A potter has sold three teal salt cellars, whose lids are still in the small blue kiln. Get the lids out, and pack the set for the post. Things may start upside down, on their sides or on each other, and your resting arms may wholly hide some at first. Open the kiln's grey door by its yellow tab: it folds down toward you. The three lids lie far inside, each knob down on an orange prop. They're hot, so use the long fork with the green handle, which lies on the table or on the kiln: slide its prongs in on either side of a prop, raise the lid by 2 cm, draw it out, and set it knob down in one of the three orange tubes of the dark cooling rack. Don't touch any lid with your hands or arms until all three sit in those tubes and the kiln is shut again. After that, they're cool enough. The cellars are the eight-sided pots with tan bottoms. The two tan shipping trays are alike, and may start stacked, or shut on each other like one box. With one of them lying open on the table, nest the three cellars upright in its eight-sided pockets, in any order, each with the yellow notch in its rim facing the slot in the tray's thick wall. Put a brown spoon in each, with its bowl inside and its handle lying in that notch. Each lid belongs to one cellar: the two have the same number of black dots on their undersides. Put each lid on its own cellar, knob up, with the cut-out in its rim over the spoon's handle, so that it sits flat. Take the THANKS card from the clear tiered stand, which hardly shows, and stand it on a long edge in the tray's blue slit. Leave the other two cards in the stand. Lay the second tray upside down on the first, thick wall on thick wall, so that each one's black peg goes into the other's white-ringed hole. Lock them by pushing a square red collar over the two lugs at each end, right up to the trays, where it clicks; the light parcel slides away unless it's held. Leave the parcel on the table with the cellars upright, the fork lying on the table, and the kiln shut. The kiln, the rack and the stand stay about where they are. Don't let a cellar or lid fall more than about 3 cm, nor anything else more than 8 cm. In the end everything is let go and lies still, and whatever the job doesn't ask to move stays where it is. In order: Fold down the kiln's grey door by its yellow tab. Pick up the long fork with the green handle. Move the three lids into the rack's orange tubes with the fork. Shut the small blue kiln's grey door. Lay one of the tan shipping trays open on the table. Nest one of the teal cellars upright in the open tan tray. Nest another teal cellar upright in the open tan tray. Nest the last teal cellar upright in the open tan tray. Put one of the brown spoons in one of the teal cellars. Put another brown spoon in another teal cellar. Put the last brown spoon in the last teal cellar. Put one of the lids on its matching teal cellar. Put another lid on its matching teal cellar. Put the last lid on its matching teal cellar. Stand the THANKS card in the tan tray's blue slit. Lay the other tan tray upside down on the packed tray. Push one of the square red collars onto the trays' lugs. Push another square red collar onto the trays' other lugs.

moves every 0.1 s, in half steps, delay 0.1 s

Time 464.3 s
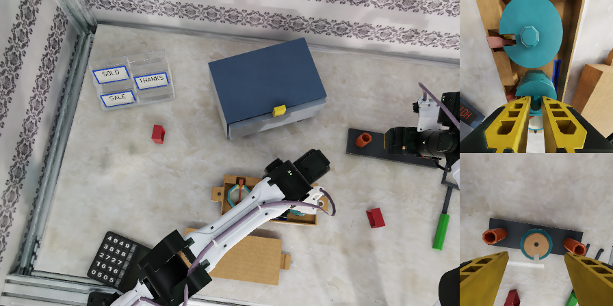C576 R610711309503595530600499494079 L526719276499600500486500401014

L505506506
L501508502
L497508500
L497508500
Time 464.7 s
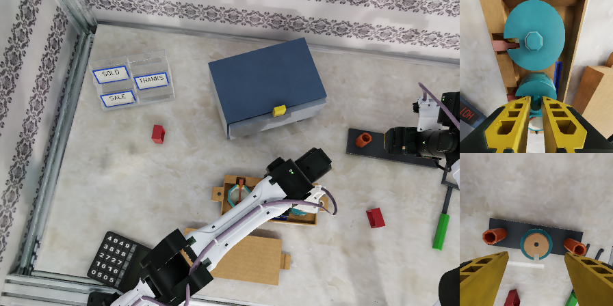C576 R610711309503595530600499494079 L527719277499600500486500401014

L498506501
hold
hold
L498502501500500500515
L498502501500500500515
